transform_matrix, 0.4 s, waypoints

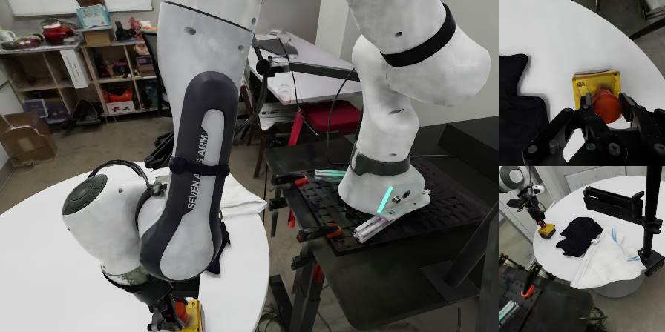R 495 154 92, -22 5 -97, 19 98 0, 38. Camera 421 446 659, -19 -78 -59, -97 23 0
matrix: -0.957 0.189 -0.218 0.495 0.183 0.982 0.045 0.154 0.223 0.003 -0.975 0.092; gripper: 0.038

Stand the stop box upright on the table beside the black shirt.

matrix: -0.962 0.177 -0.209 0.495 0.173 0.984 0.037 0.151 0.212 0.000 -0.977 0.084; gripper: 0.000
